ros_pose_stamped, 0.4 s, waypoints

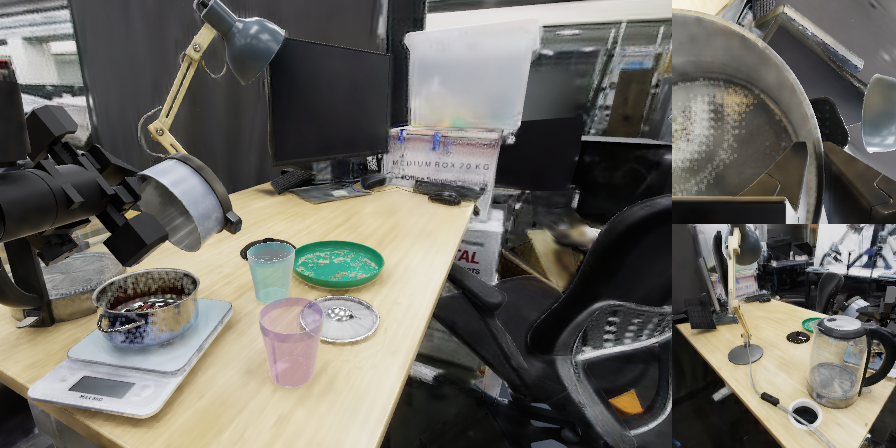R 380 48 209, 96 29 -7, -13 63 77, 3. Camera 76 -378 316, 86 39 -33, 43 -90 3
pose: {position: {x: 0.3800, y: 0.0477, z: 0.2093}, orientation: {x: 0.211, y: 0.700, z: 0.376, w: 0.569}}
gripper: {position: 0.0035}

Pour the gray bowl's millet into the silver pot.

pose: {position: {x: 0.4428, y: 0.0553, z: 0.2093}, orientation: {x: 0.535, y: 0.541, z: 0.543, w: 0.357}}
gripper: {position: 0.0000}
